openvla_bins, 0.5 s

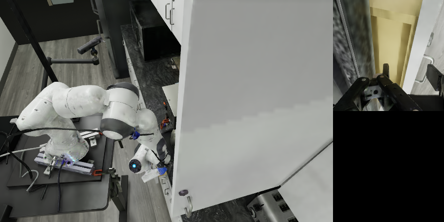R -89 321 1306, 19 15 97, -88 46 11, 59. Camera 1162, 0 -66 -75

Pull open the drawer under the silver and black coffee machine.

128 149 152 128 128 128 172
